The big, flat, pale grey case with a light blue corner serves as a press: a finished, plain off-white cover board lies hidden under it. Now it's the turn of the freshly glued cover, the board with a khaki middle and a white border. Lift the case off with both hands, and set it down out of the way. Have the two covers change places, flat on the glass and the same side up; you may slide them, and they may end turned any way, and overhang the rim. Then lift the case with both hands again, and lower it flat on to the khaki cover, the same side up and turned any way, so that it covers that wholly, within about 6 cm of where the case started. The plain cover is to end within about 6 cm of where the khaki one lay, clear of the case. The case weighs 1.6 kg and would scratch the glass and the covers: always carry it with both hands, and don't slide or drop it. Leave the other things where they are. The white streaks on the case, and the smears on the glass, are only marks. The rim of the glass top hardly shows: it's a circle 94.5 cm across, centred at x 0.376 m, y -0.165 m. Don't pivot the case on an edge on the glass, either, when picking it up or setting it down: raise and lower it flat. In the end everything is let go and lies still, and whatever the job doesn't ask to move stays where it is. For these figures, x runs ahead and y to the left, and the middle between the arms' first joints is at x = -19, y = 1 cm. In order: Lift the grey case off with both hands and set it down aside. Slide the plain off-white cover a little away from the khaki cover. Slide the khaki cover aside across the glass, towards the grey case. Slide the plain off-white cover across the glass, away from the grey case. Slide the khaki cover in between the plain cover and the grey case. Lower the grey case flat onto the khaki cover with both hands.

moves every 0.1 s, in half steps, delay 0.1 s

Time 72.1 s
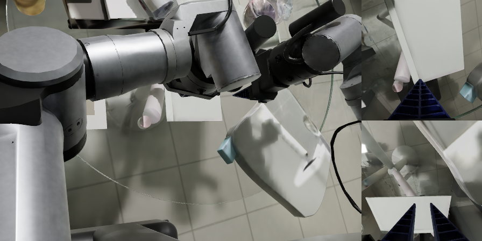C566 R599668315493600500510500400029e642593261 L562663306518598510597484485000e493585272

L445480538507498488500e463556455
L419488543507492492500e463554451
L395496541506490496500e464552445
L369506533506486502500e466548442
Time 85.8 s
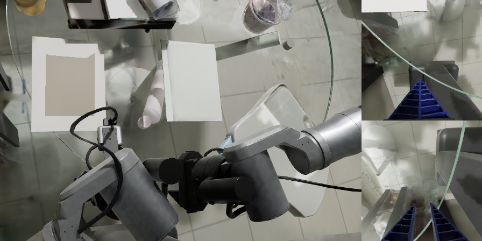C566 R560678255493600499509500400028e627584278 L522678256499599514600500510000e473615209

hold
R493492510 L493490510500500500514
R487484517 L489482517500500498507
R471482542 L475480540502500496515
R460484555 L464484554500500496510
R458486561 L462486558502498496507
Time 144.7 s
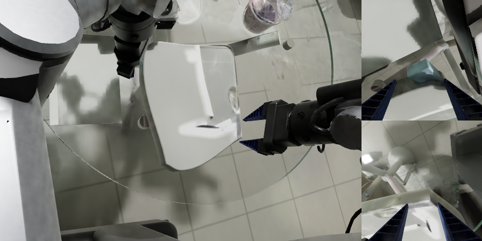C566 R605666288483598507481504402056e652599226 L537670327524597501532491594091e487571278

R504444502 L502442502
R520436505e537460515 L495436488
R538432503e550444507 L482434475
R542454503 L482454473
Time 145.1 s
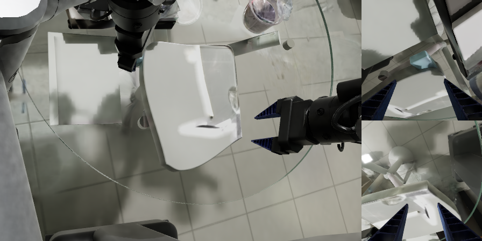C566 R607655287483598506481503402056e656595228 L535658326524597502531491594091e480564278

R528478500 L489476479
R518488499 L491488483
R516490501e522470502 L489490489
R514492499e522468502 L493492491
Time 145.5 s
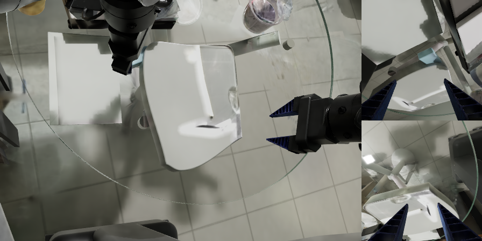C566 R612650288483598507481504402056e661589227 L532653322524597501532491594091e472559277

R514494499 L494494494
R510494499 L494494494
R510492501 L494494494
R510494501 L494494494
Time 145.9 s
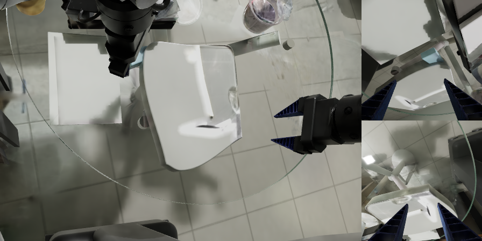C566 R615649287483598507481504402056e663585227 L531652320524597501532491594091e470558277

R508494503e510482503 L496494496
R504498502e510484503 L498496500
hold
hold
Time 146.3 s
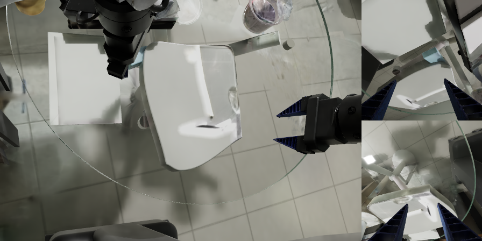C566 R615648287483598507481504402056e665583227 L530651319524597501532491594091e469557276

hold
hold
L522500505
L541500509
L547500509
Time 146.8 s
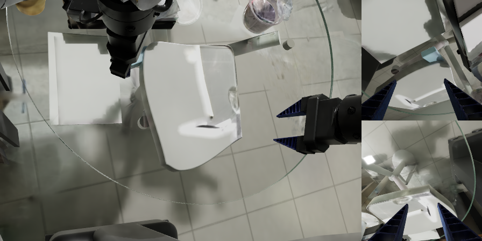C566 R615648287484598507481504402056e665583227 L533652320524597501532491594091e471557277

L526498508
L520498507
L522498507
L526498506
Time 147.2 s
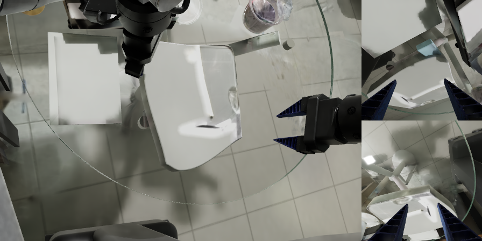C566 R616648287484598507481504402056e665583227 L539652321524597501533491594091e476559278

L520498505
L516498505
L512498505
L512498503
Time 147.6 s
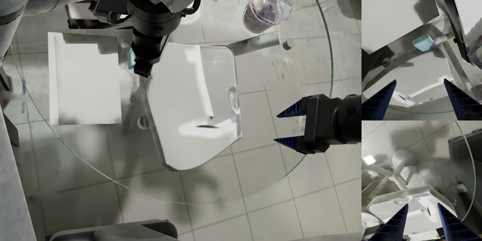C566 R616648287484598507481504402056e665583227 L542652321524597501533491594091e479559279

L514498503
L514498503
L510498503
L504498502
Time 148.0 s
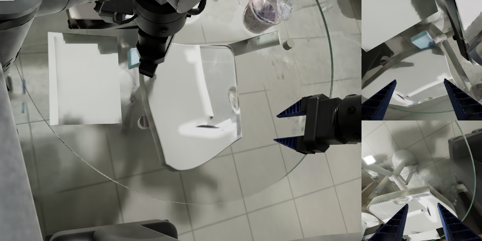C566 R616648287484598507481504402056e665583227 L544652322524597501533491594091e481559280

hold
hold
hold
hold
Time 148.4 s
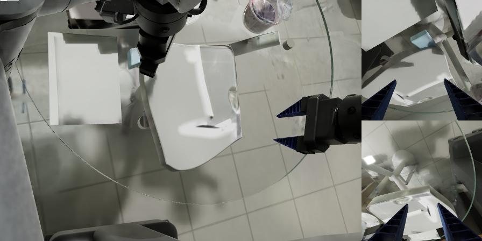C566 R616648287484598507481504402056e665583227 L545651322524597501533491594091e481559280

hold
hold
hold
hold
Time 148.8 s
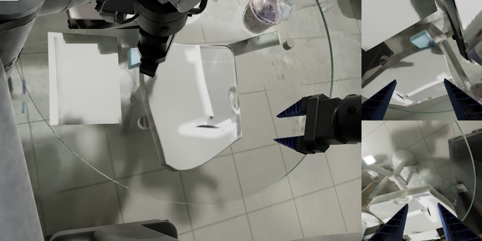C566 R616648287484598507481504402056e665583227 L545651322524597501532491594091e481559280

hold
hold
hold
hold
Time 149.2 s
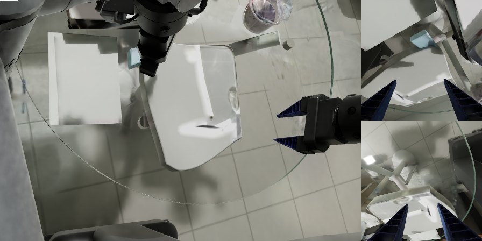C566 R616648287484598507481504402056e665583227 L545651322524597501532491594091e481559280

done
